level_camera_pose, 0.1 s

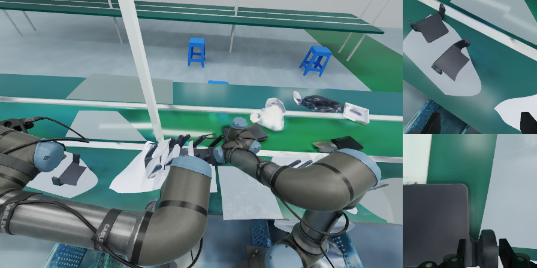R 177 889 598, -7 100 -2, 16 -1 -99, 40. L -567 551 363, -25 88 41, 86 1 50, 87. Camera 982, 2 74 67, 100 -3 0
R544722400493600498516499401040 L358638341475588541586501550087

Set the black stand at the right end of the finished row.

R544719400493600498516499401040 L358638341475587541586501550087
